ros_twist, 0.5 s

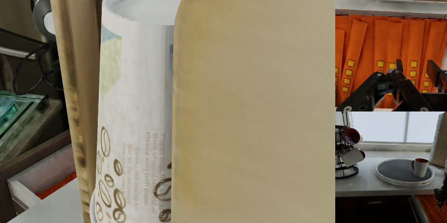R 349 84 -27, 2 0 -100, 46 89 1, 38. Camera 600 -618 483, -17 83 -53, 98 20 0

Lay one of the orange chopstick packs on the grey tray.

twist: {linear: {x: 0.001, y: 0.011, z: -0.084}, angular: {x: 0.00, y: 0.00, z: 0.01}}
gripper: {position: 0.037}
